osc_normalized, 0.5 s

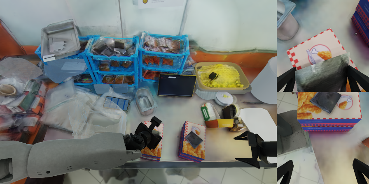R 311 -394 190, 19 58 -79, 95 -30 1, 90. L 399 -8 155, 52 -40 -76, -64 -77 -3, 76. Base. Head 0 55. Camera 161 60 849, 58 0 -82, 0 -100 0

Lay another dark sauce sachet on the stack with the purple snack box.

[0.000, 0.000, 0.000, 0.000, 0.000, 0.000, -1.00, -0.017, -0.013, -0.171, -0.009, 0.008, -0.003, -0.99, 0.000, 0.000, 0.000, 0.000, 0.000]
